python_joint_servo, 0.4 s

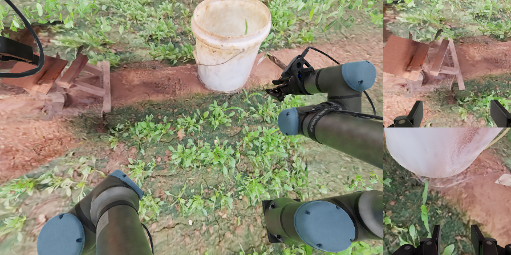R joints -83 -93 -139 -7 104 -42, 493 -342 122, 49 30 -82, 73 -65 21, 43. L joints -46 -54 -109 -87 72 41, 372 381 424, 47 -2 -88, -2 -100 1, 88. Camera 63 18 752, 39 -4 -92, -5 -100 2
right.servo_j([-1.455, -1.631, -2.420, -0.116, 1.810, -0.729])
right.gripper.move(0.043)
left.servo_j([-0.811, -0.939, -1.907, -1.519, 1.258, 0.709])
left.gripper.move(0.088)

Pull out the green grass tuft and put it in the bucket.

right.servo_j([-1.377, -1.724, -2.378, -0.210, 1.877, -0.588])
right.gripper.move(0.044)
